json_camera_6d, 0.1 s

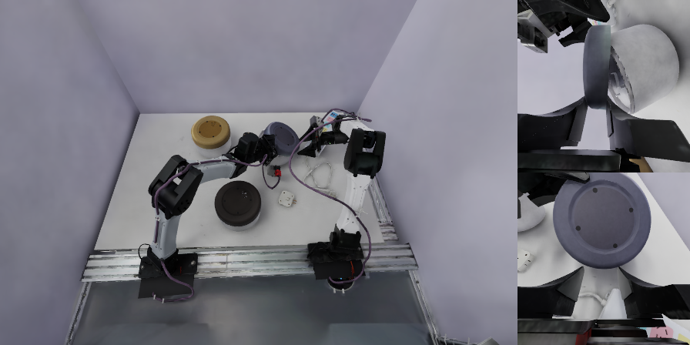R 189 -121 991, -96 6 26, 8 -86 51, 69. L 52 -135 923, 72 -30 63, -44 50 74, 36. Camera 857, 2 -51 -86
{"right": {"position": [0.189, -0.121, 0.991], "rotation": [-0.250, -0.515, -0.820, 0.084, -0.855, 0.511], "gripper": 0.069}, "left": {"position": [0.052, -0.135, 0.923], "rotation": [0.539, 0.812, -0.224, -0.445, 0.501, 0.743], "gripper": 0.036}}

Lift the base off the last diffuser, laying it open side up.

{"right": {"position": [0.188, -0.121, 0.991], "rotation": [-0.249, -0.515, -0.820, 0.084, -0.855, 0.512], "gripper": 0.069}, "left": {"position": [0.052, -0.135, 0.923], "rotation": [0.539, 0.812, -0.224, -0.445, 0.501, 0.743], "gripper": 0.000}}
